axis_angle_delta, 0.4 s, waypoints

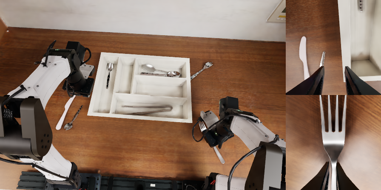R 196 -274 13, -2 1 -100, 46 -89 -2, 11. L 328 252 102, 3 1 -100, -13 -99 -2, 33. Camera -6 7 794, 45 1 -90, 6 -100 2

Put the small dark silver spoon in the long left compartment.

right position: 0.0 -0.2 0.1; rotation: -1.00 0.03 0.03 0.8; gripper: 0.0
left position: -3.9 2.7 -1.0; rotation: -0.08 0.26 -0.96 5.0; gripper: 3.3
